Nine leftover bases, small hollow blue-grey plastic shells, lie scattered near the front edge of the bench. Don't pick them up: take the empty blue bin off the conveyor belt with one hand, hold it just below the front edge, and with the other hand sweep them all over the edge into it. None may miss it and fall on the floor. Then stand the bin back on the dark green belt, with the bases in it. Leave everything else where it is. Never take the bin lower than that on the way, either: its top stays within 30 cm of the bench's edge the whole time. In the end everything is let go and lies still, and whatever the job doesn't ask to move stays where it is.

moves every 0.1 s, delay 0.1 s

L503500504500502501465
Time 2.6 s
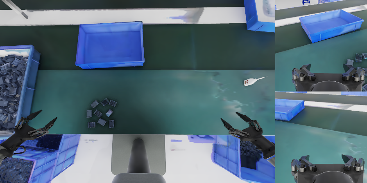C577 R614638253470559575593502536090e579617131 L391632255533557575592499460089e416612131

L506501508500503502465
L514502519499507504476e475489505
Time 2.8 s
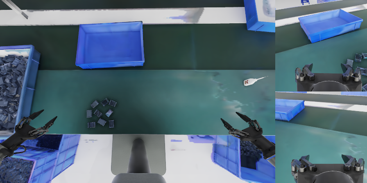C577 R614638253470559575593502536090e579617131 L392633256534557575591500458061e414611131

L521503527498510506493e464485511
L529506533497513508500
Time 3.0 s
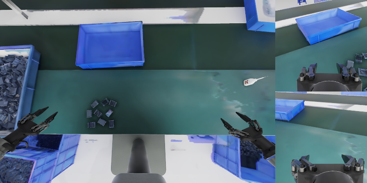C577 R614638253470559575593502536090e579617131 L396633262537560571588504452055e407609134

L533506539498515509500
L535505542498516510500
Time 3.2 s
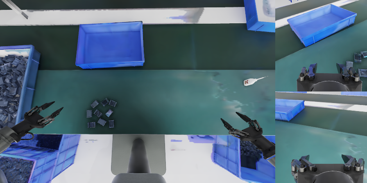C577 R614638253470559575593502536090e579617131 L401634268539563568583507445055e401607138

L534506541497516510500
L534506541498516510500
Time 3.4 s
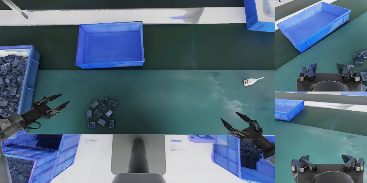C577 R614638253470559575593502536090e579617131 L408635277542567562576512436055e392605148

L532507542498515510500
L532509541497515509500e471479565
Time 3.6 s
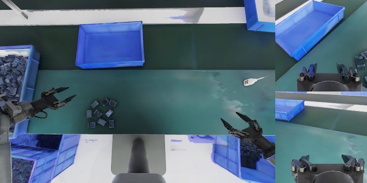C577 R614638253470559575593502536090e579617131 L415636285543571556567516427055e385602160

L532508542497515510500e479481569
L531509542497515510500
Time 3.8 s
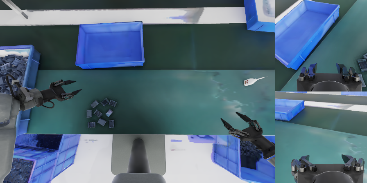C577 R614638253470559575593502536090e579617131 L423639296544576547554520418055e379598177

L532508542498516510500
L531509544498516510500
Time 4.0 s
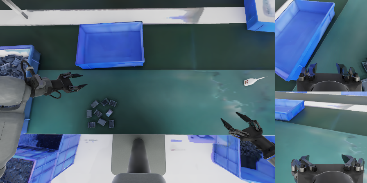C577 R614638253470559575593502536090e579617131 L428640303544579542546521414055e378597188

L533509544497515509500
L532508544497514509500
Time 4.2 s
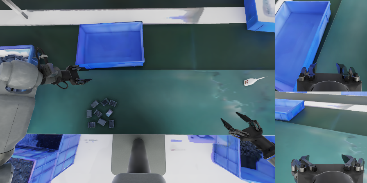C577 R614638253470559575593502536090e579617131 L435642312542583536533522408055e382597203

L531508543498515510500
L526508538498513509500e527484555
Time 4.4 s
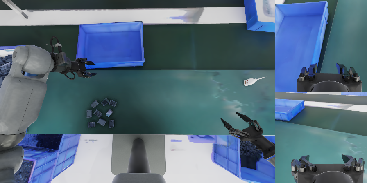C577 R614638253470559575593502536090e579617131 L443645323539588528518523404055e389596219

L521508532498510507500e523481546
L511506522499506505500
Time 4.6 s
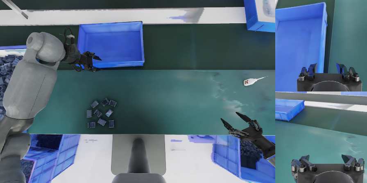C577 R614638253470559575593502536090e579617131 L447646328538589525511522403055e393594227

L507504514499504503500
L501502506
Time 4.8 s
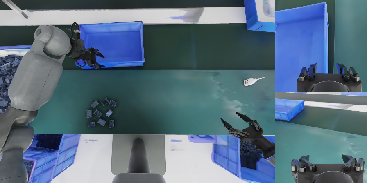C577 R614638253470559575593502536090e579617131 L450647332536591522506522403055e397592233

L500500502e499493504
Le497494502
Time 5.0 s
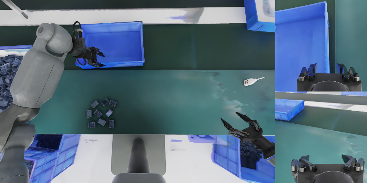C577 R614638253470559575593502536090e579617131 L450647333536591522505521402055e398591234

L498499501
hold
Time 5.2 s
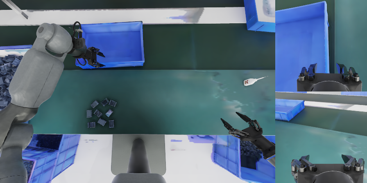C577 R614638253470559575593502536090e579617131 L450647333535591521504521402055e397590234

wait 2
L502504501
L504508501
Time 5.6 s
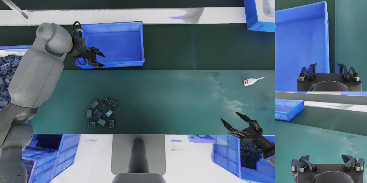C577 R614638253470559575593502536090e579617131 L450647333535591522505522402055e397590235

L509519502
L512528502e507503504
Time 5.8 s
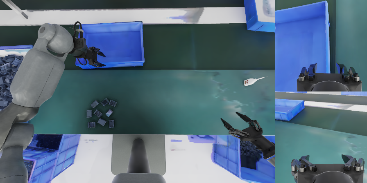C577 R614638253470559575593502536090e579617131 L451649334535591522505522403055e398590235

L513533502e509503505
L510533505
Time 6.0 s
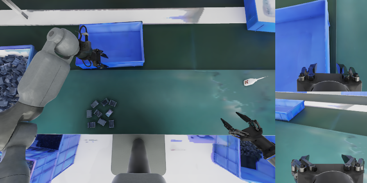C577 R614638253470559575593502536090e579617131 L454655335536591522505522403055e400591236

L509527505
L506524502
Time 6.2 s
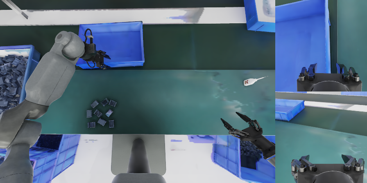C577 R614638253470559575593502536090e579617131 L457662336536591522505522403055e403593237

L504517502
L504513501
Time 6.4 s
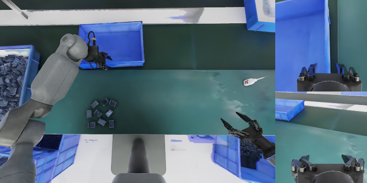C577 R614638253470559575593502536090e579617131 L457665337535591522505522402055e404594238

L502507501
L501504499
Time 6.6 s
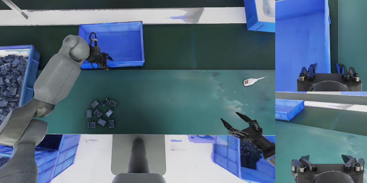C577 R614638253470559575593502536090e579617131 L458667337535591522505522402055e405594238

hold
hold
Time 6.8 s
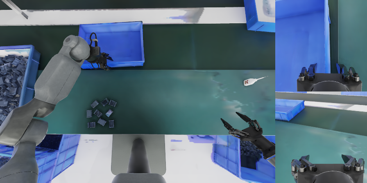C577 R614638253470559575593502536090e579617131 L458667337535591522505521402055e405594238

hold
L500501500500500500460
L500501500500500500460
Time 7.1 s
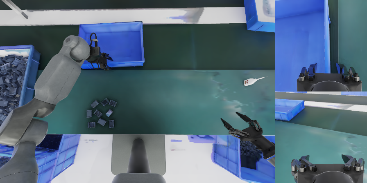C577 R614638253470559575593502536090e579617131 L458667337535591522505521402049e405594238

L500500500500500500460
L500500499500500500476
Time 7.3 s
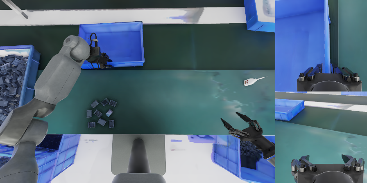C577 R614638253470559575593502536090e579617131 L458667337535591522505521402018e405594238

L500500500500500500490
L501500500500500500490
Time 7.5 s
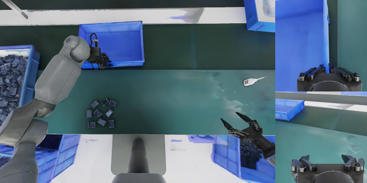C577 R614638253470559575593502536090e579617131 L458667337535591522505521402011e405594238

L500500500500500500490
L500496500
L500493500
L501484501
L500476502
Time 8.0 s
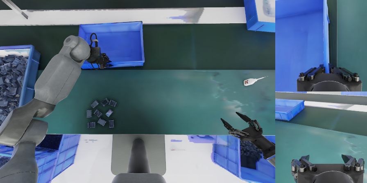C577 R614638253470559575593502536090e579617131 L458666336535592520505520402011e405594238

L501471504
L502470505
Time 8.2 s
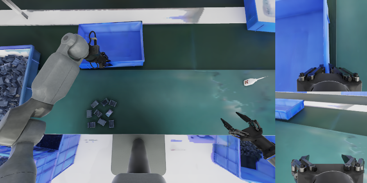C577 R614638253470559575593502536090e579617131 L458663336535592520505520402011e404593238

L502476505
L501482505
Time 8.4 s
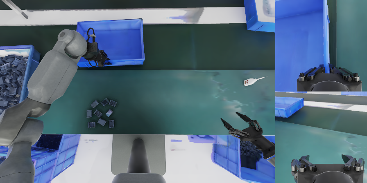C577 R614638253470559575593502536090e579617131 L458658336535592520505520402011e403591239

L500490503e495491503
L501493504e496493502
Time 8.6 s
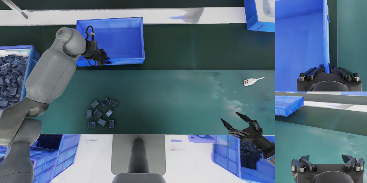C577 R614638253470559575593502536090e579617131 L458656336535591520505520402011e403590239

L499495504
L500495503
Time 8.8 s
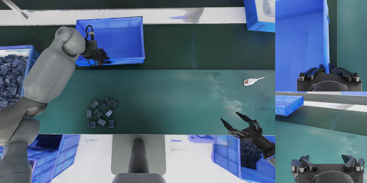C577 R614638253470559575593502536090e579617131 L458656336535591520505520402011e402589239

L500495503
L501495503
L500496503
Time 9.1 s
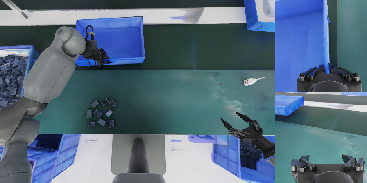C577 R614638253470559575593502536090e579617131 L458655336535591521505520402011e402589239

L500497502
L500498502
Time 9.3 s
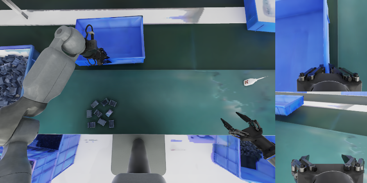C577 R614638253470559575593502536090e579617131 L458655337535591521505521402011e402589239

hold
hold
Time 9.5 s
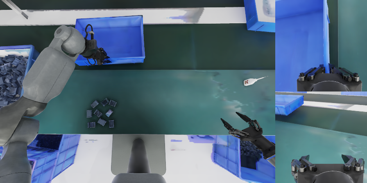C577 R614638253470559575593502536090e579617131 L458655337535591521505521402011e402589239

hold
hold
R495499499497500502460 L498501495
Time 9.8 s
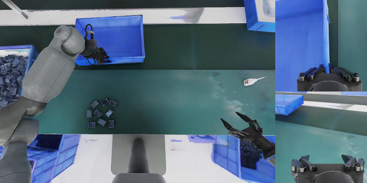C577 R614638253470559575593502536090e579617131 L458655337535591521505521402011e402589239

R491498499494500504460 L497500490
R489496499493499504460e526481488 L493501477
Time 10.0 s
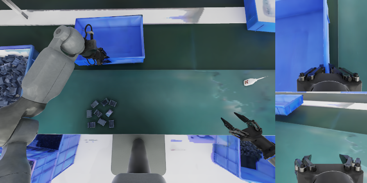C577 R612638253468561572593507535060e581615131 L457654336535591522505521402011e400589237

R490497499494498503467e529476485 L492501467
R490500496493498502479 L489501455
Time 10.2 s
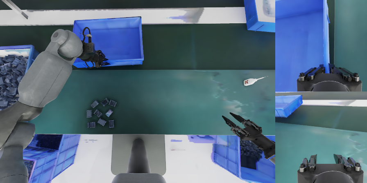C577 R611637253466562571593511535043e584613129 L455655331535591522505521402011e397590234

R491499498493499503490 L488500448
R490497499494498504500e553432470 L487500444500502500490
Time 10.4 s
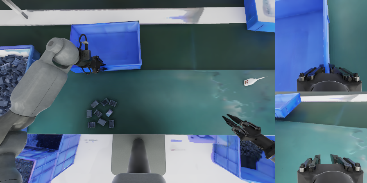C577 R608635254464563569593515534028e593604125 L451655319535591522506521402011e388590224

R490506491490497502500e551431479 L487500443
R491506493491498502500 L488500443
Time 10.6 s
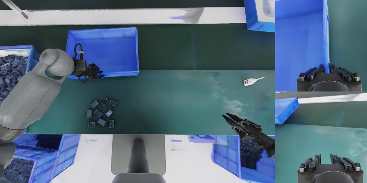C577 R607635254463565566592519534028e600594121 L449655311535591522505521402011e383589217

R490503495492497502500 L487501443499502500490
R489502496492498503500 L486501443
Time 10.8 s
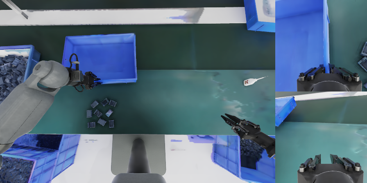C577 R605635253460568562591522534028e608584120 L446655299535591521505521402011e377586208

R489501496492498504500 L485500443
R487501495490498504500e535445514 L485500443500502500490
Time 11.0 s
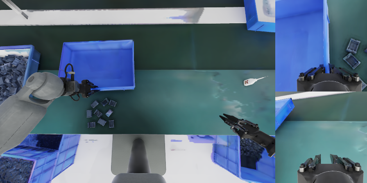C577 R602635252457570557590528533028e616572121 L441655285535591521504521402011e370579196

R487500497490499505500e535442519 L486501442
R485502496488497505500 L486501441
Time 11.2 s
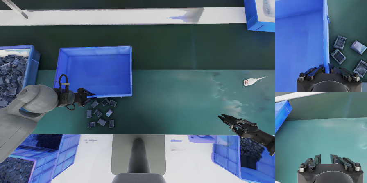C577 R600634252454571553589535531028e622562125 L438654274536591522503522403011e365569188

R485502496488497505500 L485501441
R485501498488498506500 L485502441
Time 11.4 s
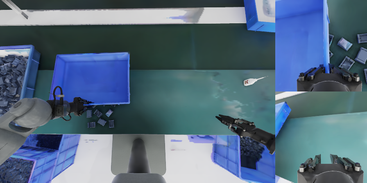C577 R596633252450573546587541529028e627553130 L435654263536591522503523403011e362555181

R485502497488498506500e523453537 L484503439498502501490
R486503496489498505500 L484503438497502501490
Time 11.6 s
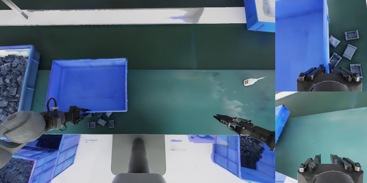C577 R594633252447574542585546526028e631547135 L433654255536591523503523403011e362543178

R486504496489498505500 L484503439e515425504
R487503498490498505500e513468537 L484503438e519432509
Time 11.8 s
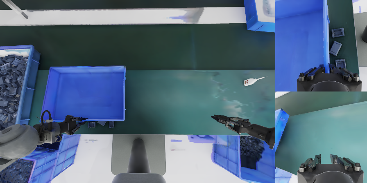C577 R591632252443574536582551524028e634540142 L429654244536591522502523403011e364528177

R488503498490498505500e511469539 L484504436497502500490
R485504497490499505500 L487504437
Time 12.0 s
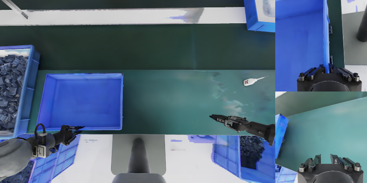C577 R589632252440574531580556521028e636534149 L426654233536591522501523403011e368515179

R482504498492499504500 L487504437
R473504501495500505500 L489503436
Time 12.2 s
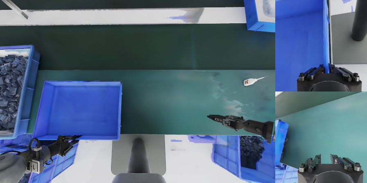C577 R585632252437574526578560517028e638530155 L424654221536591522500523403011e371507180

R465504503496501506500 L491503436
R452504506497500507500e507506522 L492503436
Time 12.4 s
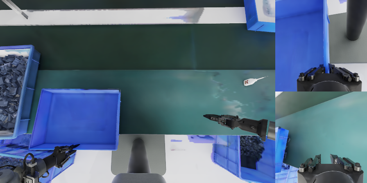C577 R578633253435572524575564514028e639530159 L422655206536591522499523403011e374502182

R445505508498501507500e508510526 L493503436
R442509509498501508500 L494504436
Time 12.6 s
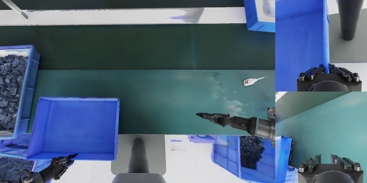C577 R571633255432570524573567512028e640532163 L421655198537591522499523403011e374502184

R441511510498500508500 L495504436e493516517
R441513512497500508500 L496504435e490523515
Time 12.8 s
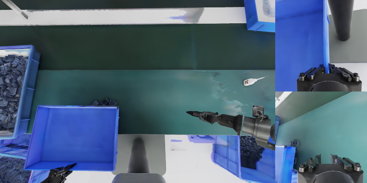C577 R560635258429566525570571510028e641535168 L421655186537590522500524403011e373503186

R440512513497500509500 L497504434497500501490
R441513514498501508500 L497504435
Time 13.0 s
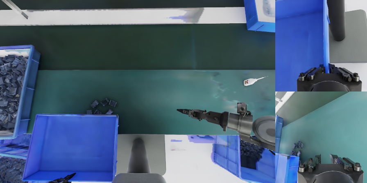C577 R549638261426563524566575508028e642542175 L421656174537590522500523403011e371509188

R442514514498501508500 L497503435
R441513512498500508500 L498510439
